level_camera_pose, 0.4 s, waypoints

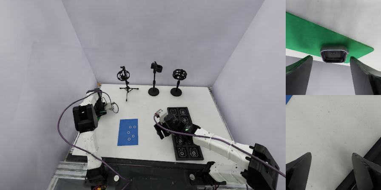R 103 714 326, -44 72 54, 77 0 63, 63. L -407 804 502, -15 99 -5, 34 0 -94, 60. Camera 832, -2 75 66, 100 3 0
R526679331456572554577500563063 L398701375485599495534500406060

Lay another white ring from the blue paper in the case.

R526678331456572554578500563064 L402690374486599494533499406057
